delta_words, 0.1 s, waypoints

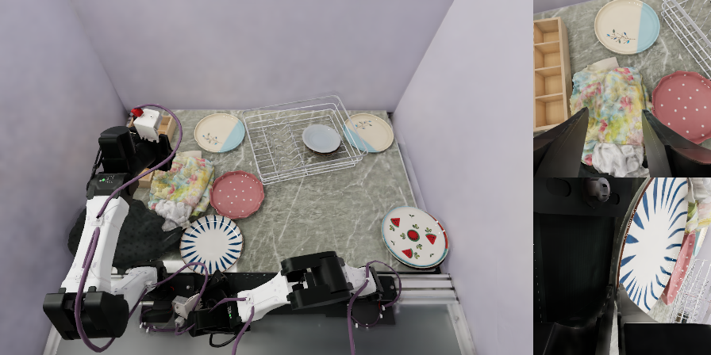R -143 935 214, -50 54 68, -14 -82 55, 6. L -280 675 499, 23 43 87, 97 0 -25, 54. Camera 955, 2 85 52, 100 -2 0

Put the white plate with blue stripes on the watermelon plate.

R right 15 up 40 near 7 tipaway 0 close 6 L right 0 tipaway 0
